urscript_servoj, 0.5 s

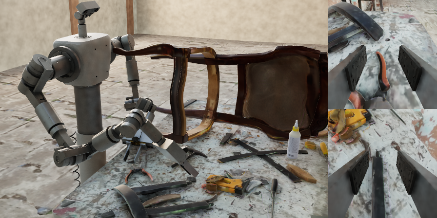R joints 144 -69 -88 -72 33 89 -50, 711 -420 163, 63 23 -74, 61 -74 29, 38. L joints -109 -113 153 -77 -35 49 32, 376 -274 86, -2 -88 -48, -100 3 -2, 43. Camera 1027 -1615 874, -32 88 -34, 94 34 0
servoj([2.5118, -1.2028, -1.5284, -1.2505, 0.5785, 1.5534, -0.8730]) # right
rq_move(152) # right
servoj([-1.9061, -1.9731, 2.6783, -1.3413, -0.6161, 0.8623, 0.5563]) # left
rq_move(137) # left

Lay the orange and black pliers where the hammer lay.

servoj([-1.9151, -1.9456, 2.6779, -1.4334, -0.6039, 0.9142, 0.5089]) # left
rq_move(127) # left
